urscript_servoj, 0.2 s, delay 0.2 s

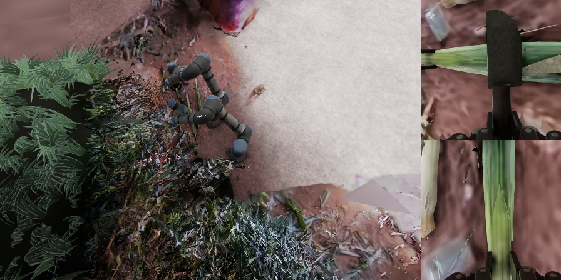R joints -158 -121 -106 -58 103 -140, 134 -709 33, 12 33 -94, 94 -33 0, 23. L joints -146 -139 -82 -29 66 -221, 245 -584 60, -16 -49 -86, 28 81 -51, 22. Camera 555 643 1993, -20 -33 -92, -85 52 0
servoj([-2.7505, -2.1155, -1.8501, -1.0193, 1.8052, -2.4397]) # right
rq_move(189) # right
servoj([-2.5516, -2.4308, -1.4272, -0.5029, 1.1545, -3.8608]) # left
rq_move(191) # left

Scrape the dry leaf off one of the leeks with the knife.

rq_move(254) # right
servoj([-2.4276, -2.2967, -1.6836, -0.4300, 1.1142, -3.7320]) # left
rq_move(255) # left
